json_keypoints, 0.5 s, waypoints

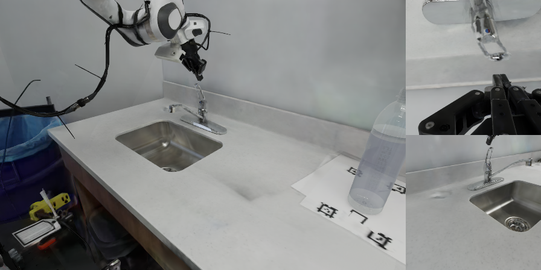R 778 115 208, 49 -3 -87, 11 99 3, 0. Camera 78 -481 404, 69 57 -44, 64 -77 0
{"arm": {"points": [718.7, 118.3, 312.5, 776.7, 105.3, 207.8, 778.9, 125.1, 208.5]}}

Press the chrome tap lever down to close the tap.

{"arm": {"points": [729.9, 121.1, 290.0, 788.3, 106.3, 185.8, 789.9, 126.2, 185.8]}}
